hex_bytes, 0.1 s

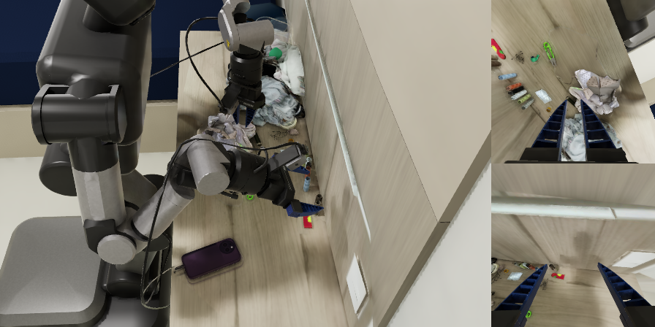R 151 888 657, 82 54 18, 21 1 -98, 102. L -8 997 994, -6 99 -14, -90 1 44, 26. Camera 1149, 0 77 64, 100 0 0

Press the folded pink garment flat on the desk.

8008008008008008000007F481D8027FE8187DDBFE
